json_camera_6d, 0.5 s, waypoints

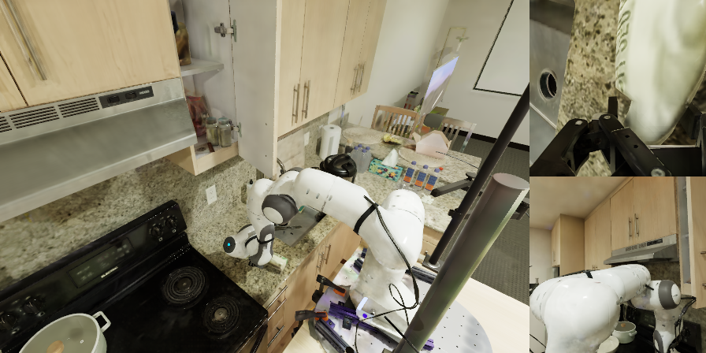R -12 419 1371, 41 37 83, -31 92 -26, 59. Camera 1150, 0 -83 -56
{"arm": {"position": [-0.012, 0.419, 1.371], "rotation": [0.860, 0.150, -0.487, -0.306, 0.916, -0.258], "gripper": 0.059}}

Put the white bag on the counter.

{"arm": {"position": [-0.024, 0.401, 1.342], "rotation": [0.860, 0.152, -0.487, -0.307, 0.916, -0.258], "gripper": 0.085}}
